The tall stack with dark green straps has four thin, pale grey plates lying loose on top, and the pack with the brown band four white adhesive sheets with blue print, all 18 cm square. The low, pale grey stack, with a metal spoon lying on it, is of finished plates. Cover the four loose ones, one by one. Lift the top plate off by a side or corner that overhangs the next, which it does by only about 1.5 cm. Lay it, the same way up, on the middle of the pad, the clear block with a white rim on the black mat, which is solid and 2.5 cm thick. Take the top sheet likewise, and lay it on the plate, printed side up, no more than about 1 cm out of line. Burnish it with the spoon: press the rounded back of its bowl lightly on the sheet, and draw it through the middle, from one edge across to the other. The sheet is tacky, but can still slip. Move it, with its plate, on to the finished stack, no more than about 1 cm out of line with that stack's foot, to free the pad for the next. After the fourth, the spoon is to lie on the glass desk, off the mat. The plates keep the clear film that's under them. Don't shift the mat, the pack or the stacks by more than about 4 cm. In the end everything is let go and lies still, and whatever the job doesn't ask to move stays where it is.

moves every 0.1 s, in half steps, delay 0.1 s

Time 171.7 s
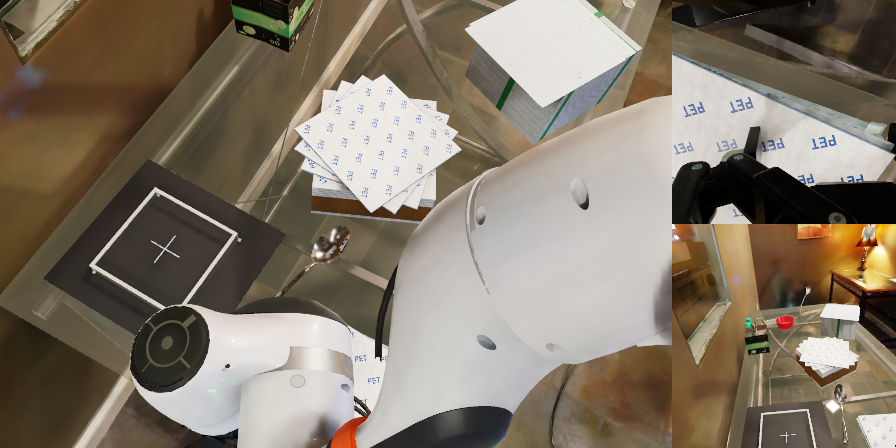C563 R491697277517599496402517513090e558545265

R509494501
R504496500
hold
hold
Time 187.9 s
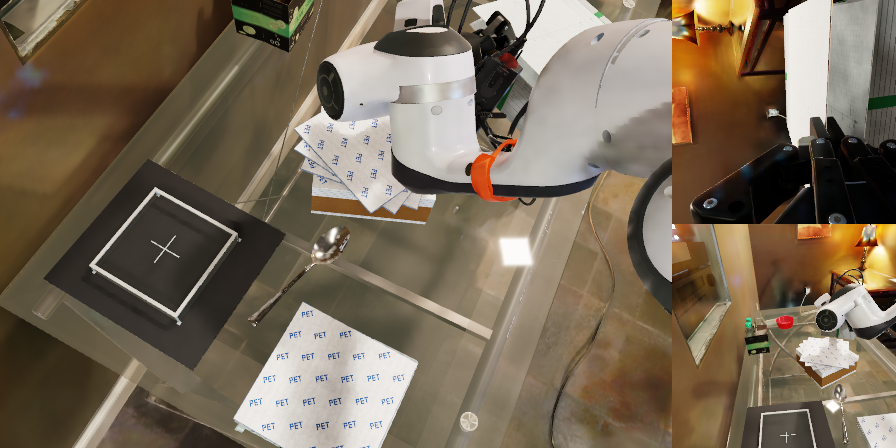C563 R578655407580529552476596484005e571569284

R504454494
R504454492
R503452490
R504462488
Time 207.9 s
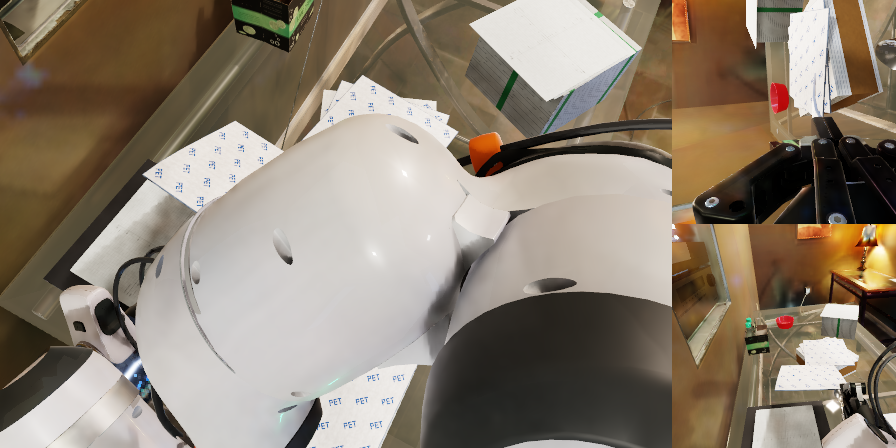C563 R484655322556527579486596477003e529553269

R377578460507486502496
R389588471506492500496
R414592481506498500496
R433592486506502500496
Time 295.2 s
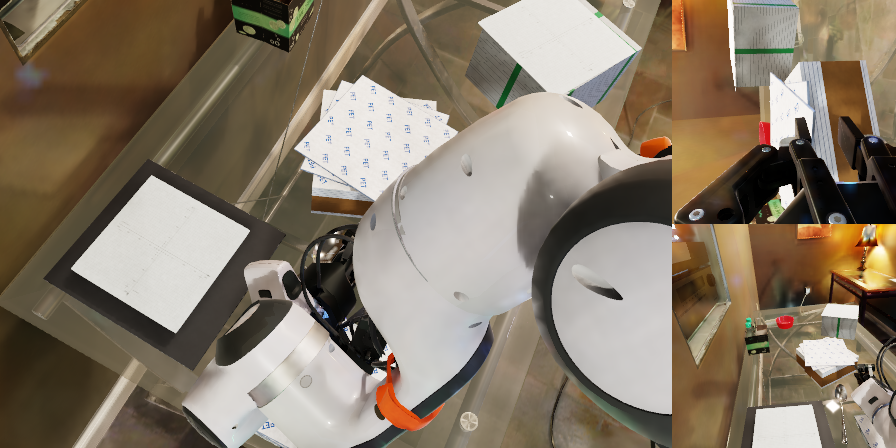C563 R528676341557525578488597478028e550557278

R495498508504502505500
R496500506
R497502503
R497502503
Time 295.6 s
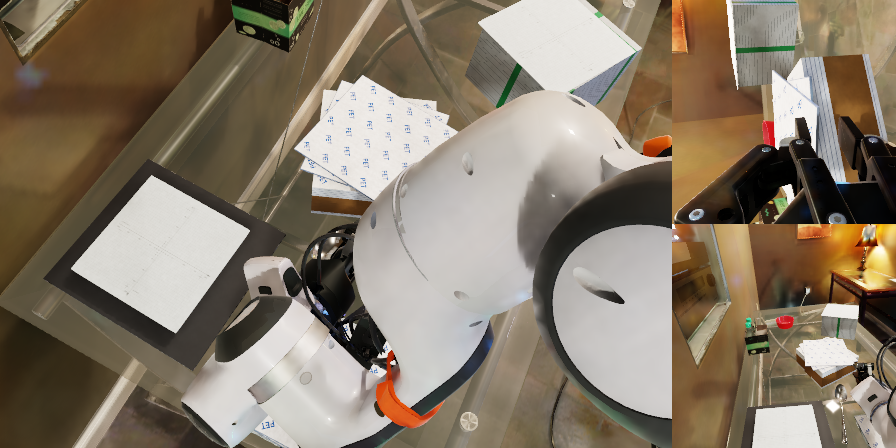C563 R527675342557525578485597480028e550556277

hold
hold
R497502499
R497504497
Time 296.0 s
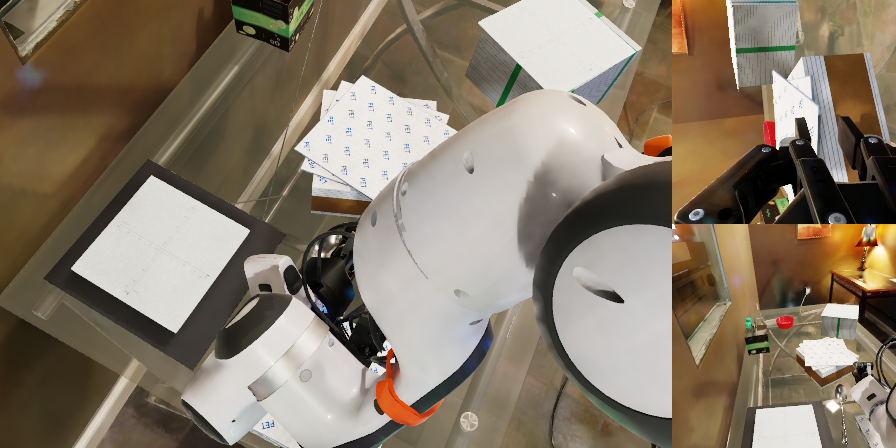C563 R527675342557525578485597480028e550556277

R497504497
R499502498
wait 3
R508506510
R517510522
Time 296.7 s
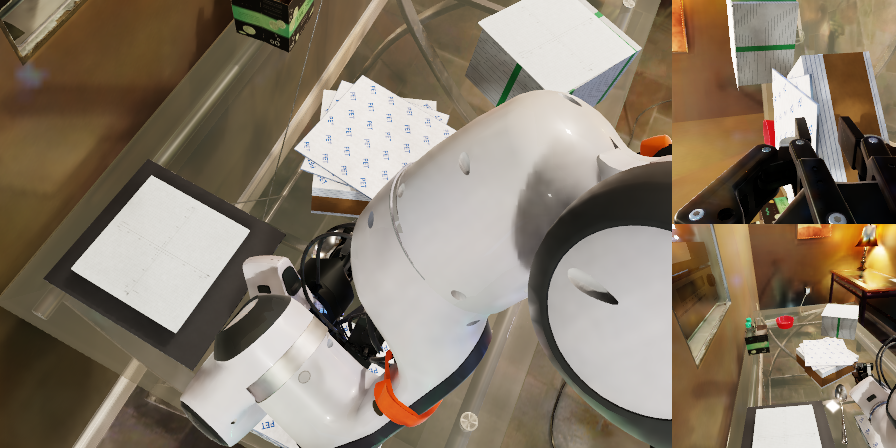C563 R527675342557524578486597480028e550556277

R525512533
R528516541
R525518538
R521518533
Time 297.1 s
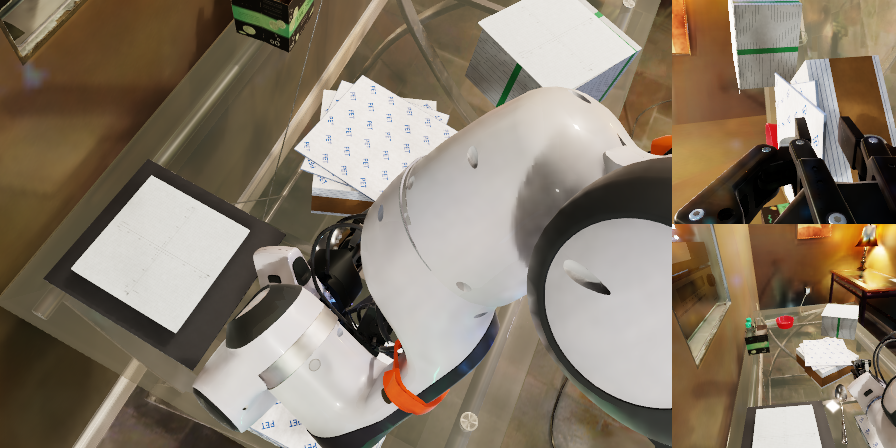C563 R530676346557523578486597482028e551557278

R515514524
R508512516
R504510511
R503508508
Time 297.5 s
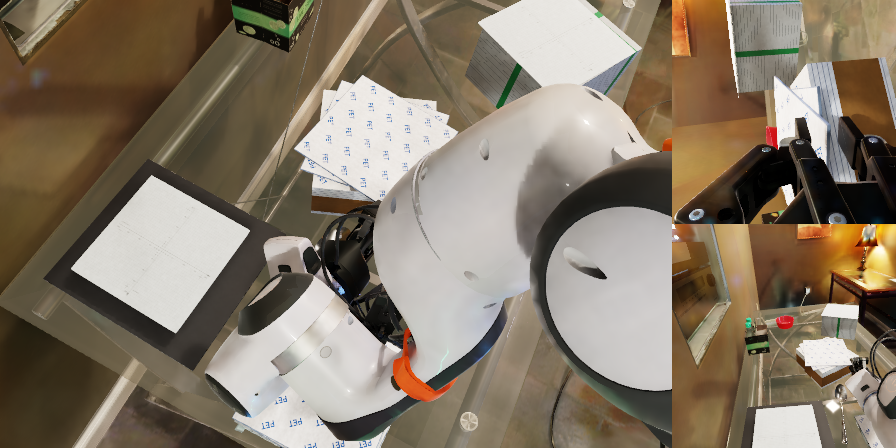C563 R533677349558523578485597482028e552558279

R502508506
R501506504
R501506504496498500484
R501506504496498500484
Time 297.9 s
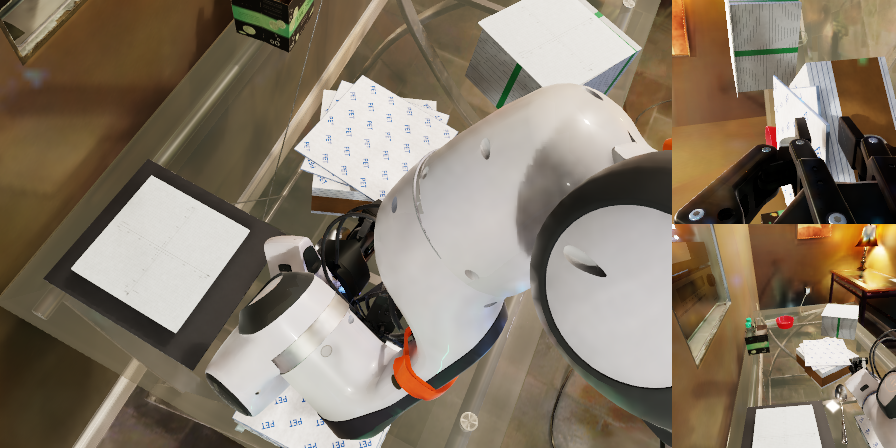C563 R533678350557524578485597482027e552558279

R501504504497500499486
hold
R496500500
R495498498
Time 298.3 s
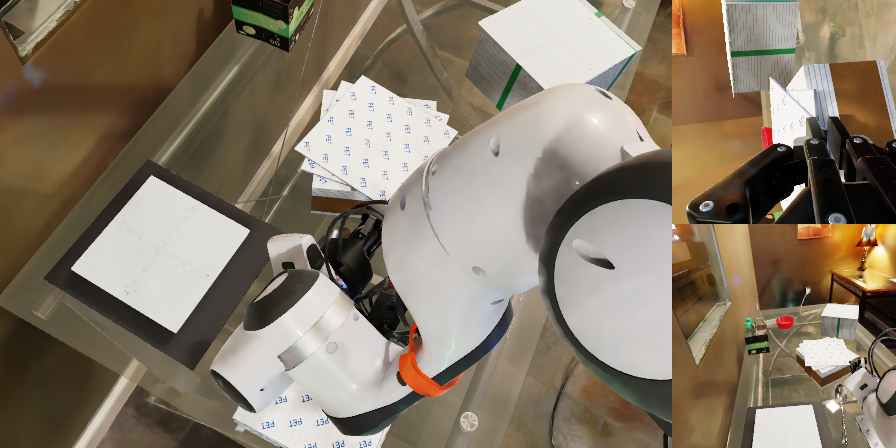C563 R533679350557525578485597480011e553559279

R497496499
R501496497
R504496499
R504496499
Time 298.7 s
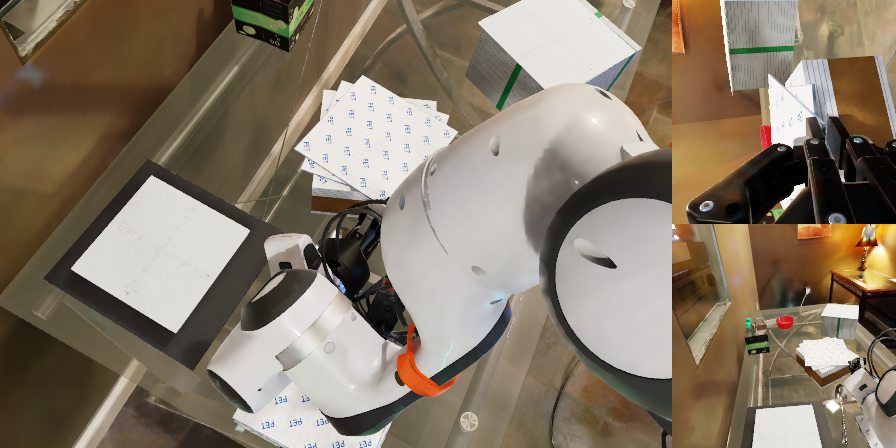C563 R533679350557525578485597480011e553559279

R504496499
R501494497502500499488
R501492497502500499488
R501492497500500500490
R500500496
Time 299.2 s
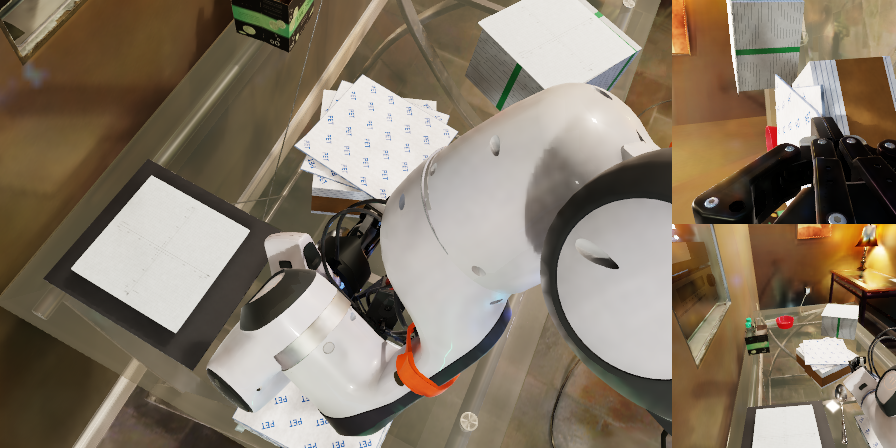C563 R533677351558523578486597481003e553559279

R501486497
R503472497
R504458499
R508448499
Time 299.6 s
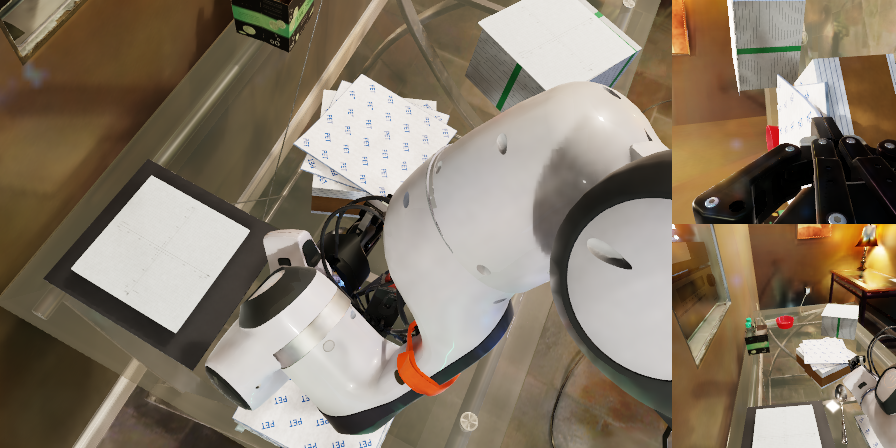C563 R532675351558524578486597481003e554557278

R510442498
R512440498
R514440497
R514440497
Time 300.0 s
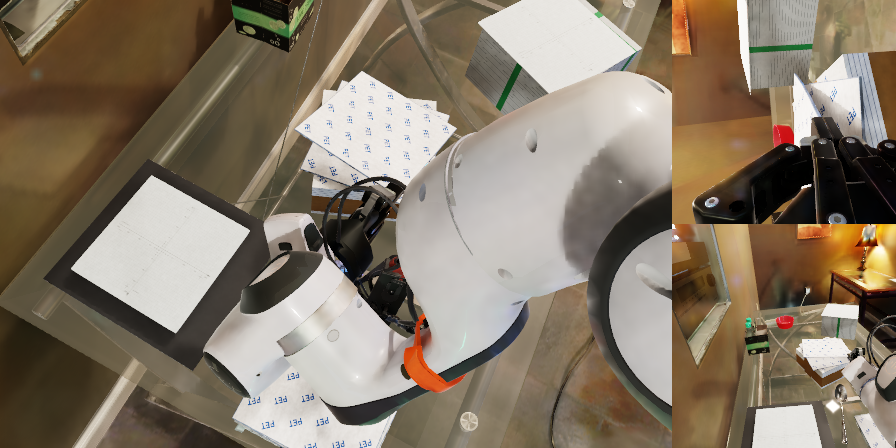C563 R533668353558524578485597481003e555552274

R512440493
R509440490
R508442488
R506442487
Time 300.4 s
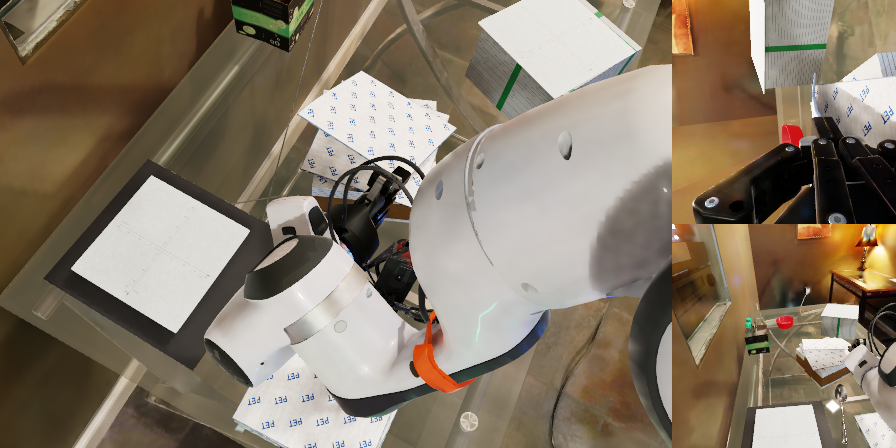C563 R534661354558524578485597481003e555547268

R506456487
R506470487
R506484487
R506492487
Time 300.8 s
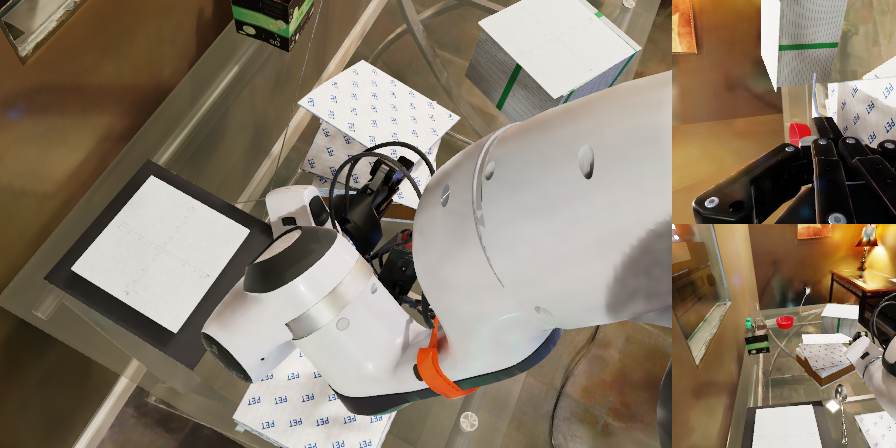C563 R534657354557524578486597481003e554543263

R505492490
R504492494
R501494497
hold
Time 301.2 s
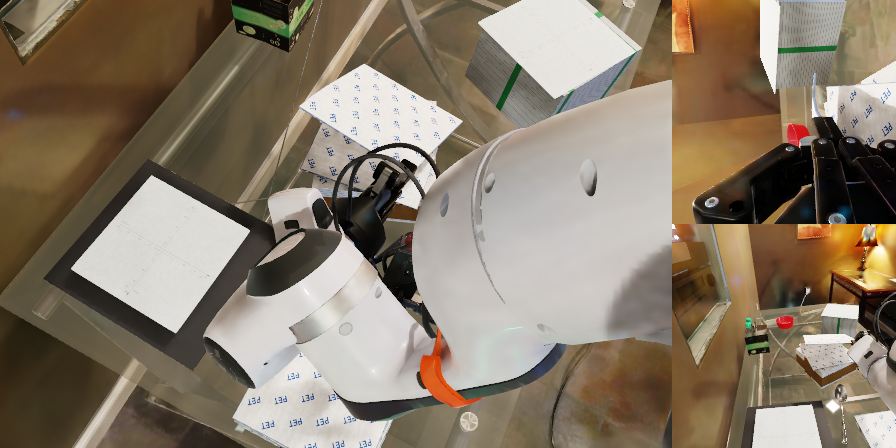C563 R535656353557525578486597480003e553541260

hold
hold
hold
hold
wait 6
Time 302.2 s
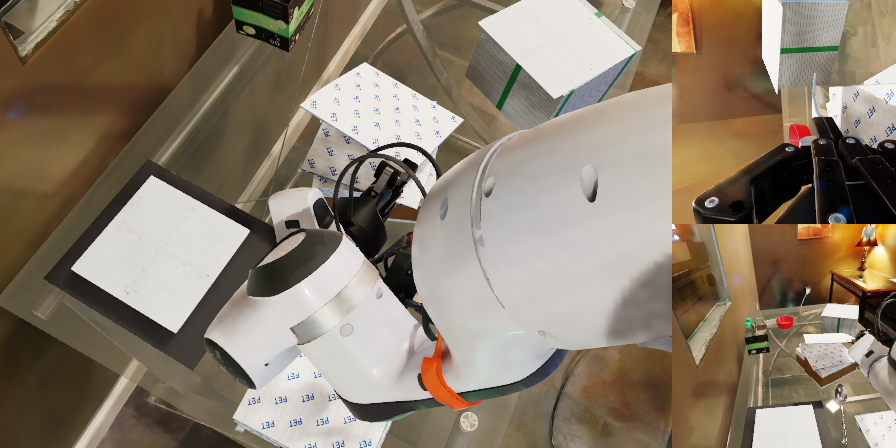C563 R535655353557525578486597480003e553541259

hold
hold
hold
hold
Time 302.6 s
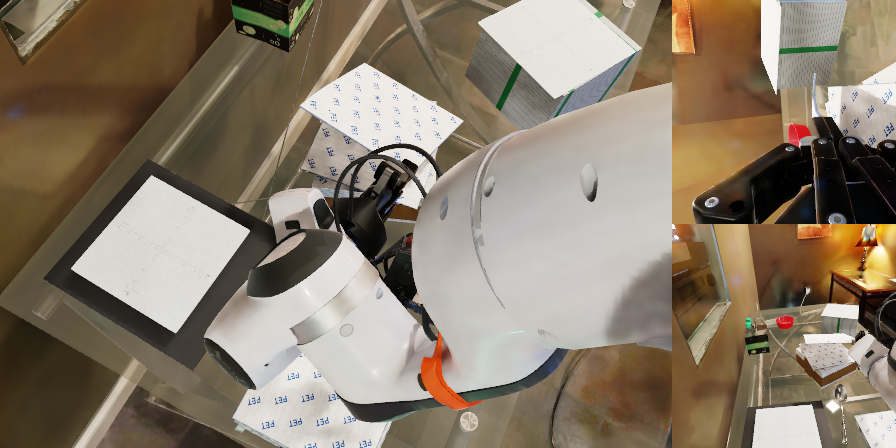C563 R535656352557525578485597480003e553541260

hold
hold
R499498503
R499498503
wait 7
R497490497
R491484493
R462478473
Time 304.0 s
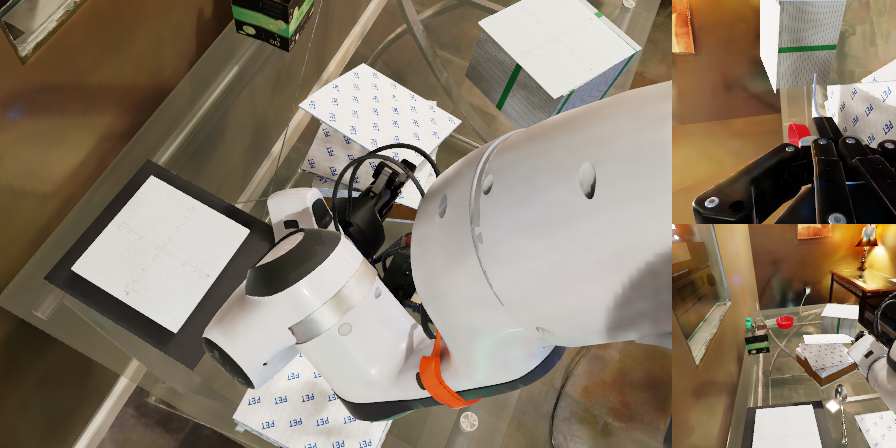C563 R534656353557525578485597480003e553541260

R438474455
R403474429501496497496
R381476414501494497496
R371484405501494497496
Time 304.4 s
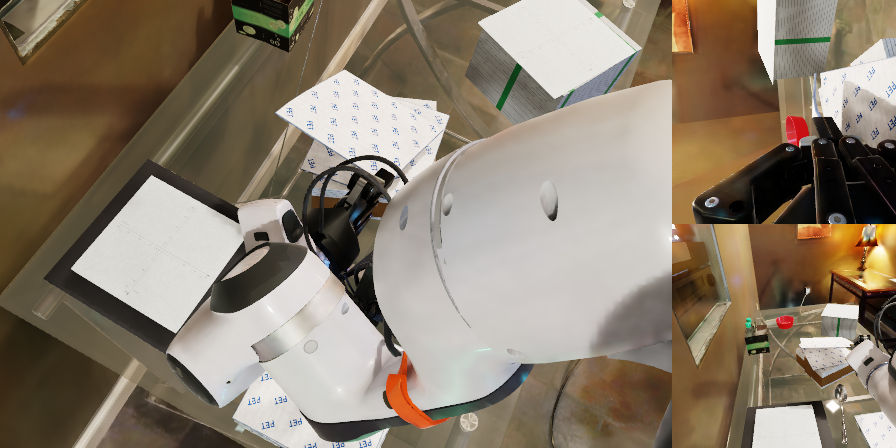C563 R522654345556526579484597480003e548541259

R369494401501494497496
R369508406
R367518413498496501496
R364532420
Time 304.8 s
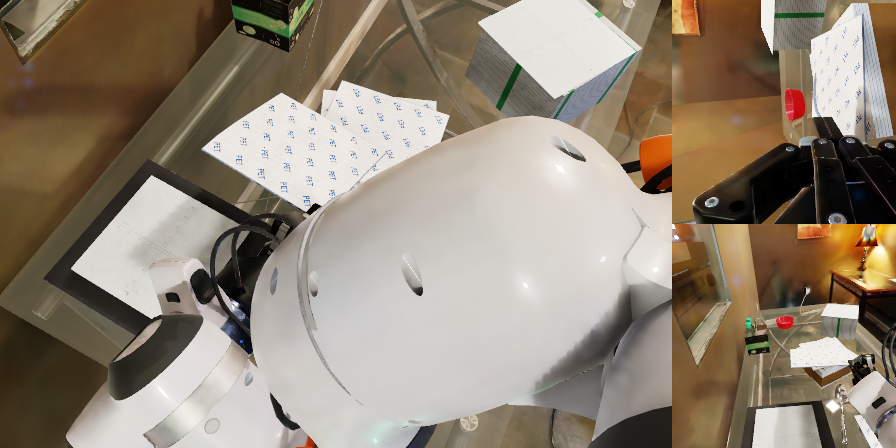C563 R501652330553523582488597481003e538544262

R361542426495498504496
R363558436
R367570445497502503496
R379582455
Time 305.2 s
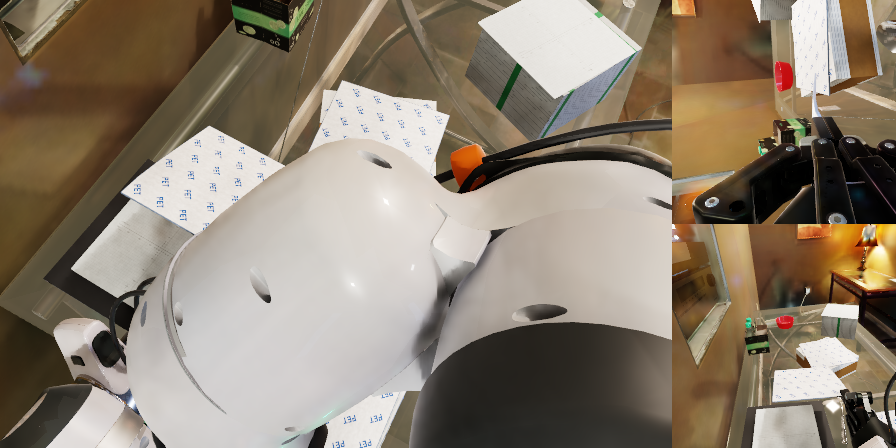C563 R478657319548523584488597480003e525554268

R391588464496506501496
R412588475496506501496
R430584483498506501496
R453574494
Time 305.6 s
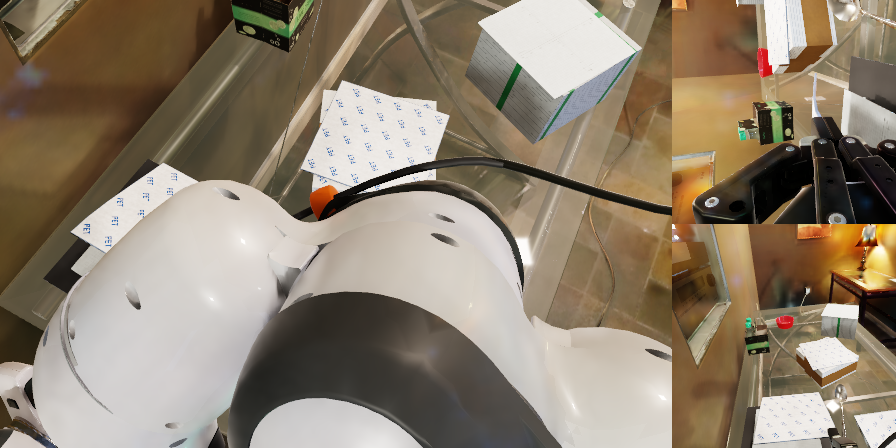C563 R465668312549525584488597478003e513566272

R470564498
R481546501
R486532503
R488514507
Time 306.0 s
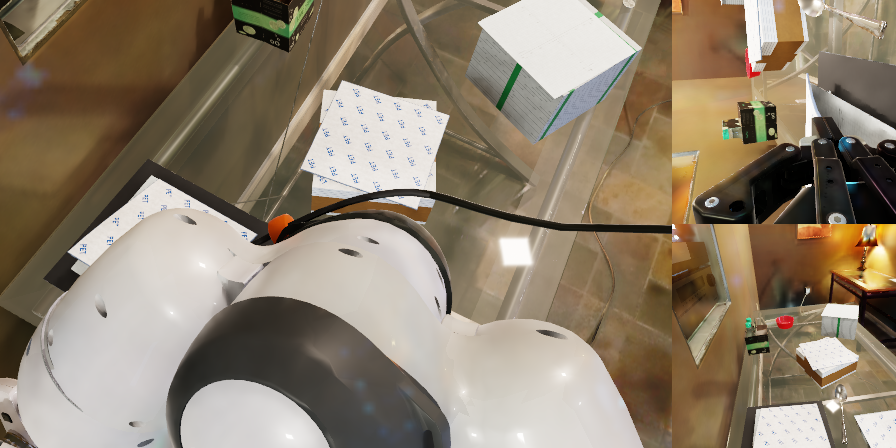C563 R461678310550525583489597478003e506576274

R488502509
R490494508
R490492508
R492492507
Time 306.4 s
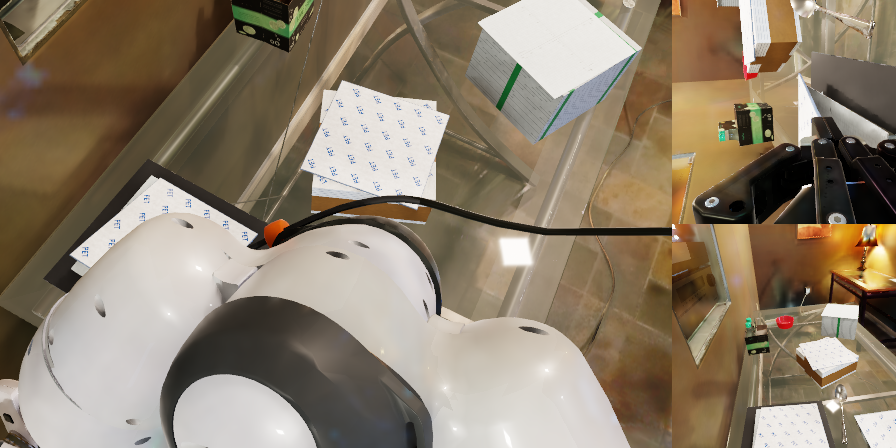C563 R461680310551525582488597478003e505578275

R494494507
R495496504
R498496501
hold
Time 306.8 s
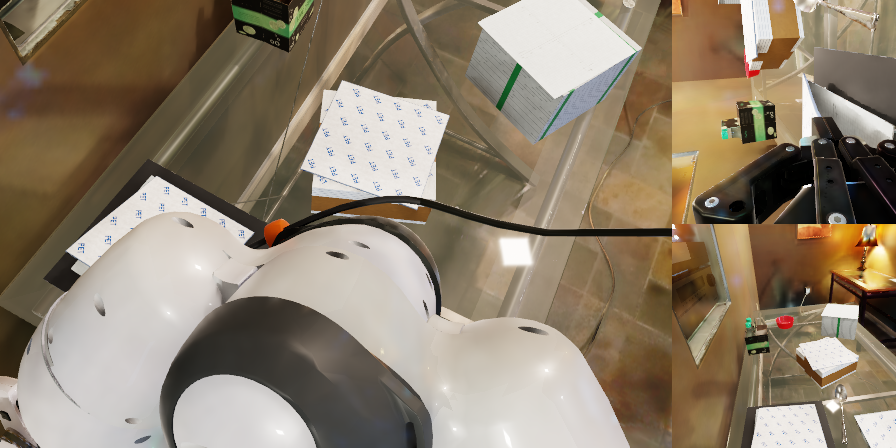C563 R460680311551525583487597479003e505578274

hold
hold
R500498500500500500524
R500498500500500500524
R500498500500500500524
